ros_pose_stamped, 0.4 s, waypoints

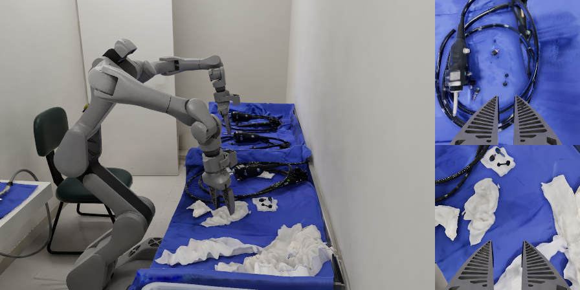R 482 -417 118, 16 19 -97, 79 -61 1, 60. L 442 476 119, 20 2 -98, 0 -100 -2, 30. Camera 577 -1711 835, -9 94 -34, 100 9 0
right_pose: {position: {x: 0.4822, y: -0.4168, z: 0.1177}, orientation: {x: -0.891, y: -0.437, z: -0.113, w: 0.050}}
right_gripper: {position: 0.0597}
left_pose: {position: {x: 0.4423, y: 0.4757, z: 0.1186}, orientation: {x: -0.995, y: 0.003, z: -0.100, w: 0.011}}
left_gripper: {position: 0.0304}

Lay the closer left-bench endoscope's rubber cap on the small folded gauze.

right_pose: {position: {x: 0.5030, y: -0.4479, z: 0.1164}, orientation: {x: -0.905, y: -0.406, z: -0.117, w: 0.051}}
right_gripper: {position: 0.0616}
left_pose: {position: {x: 0.4700, y: 0.4820, z: 0.1008}, orientation: {x: -0.997, y: 0.079, z: -0.014, w: -0.002}}
left_gripper: {position: 0.0353}
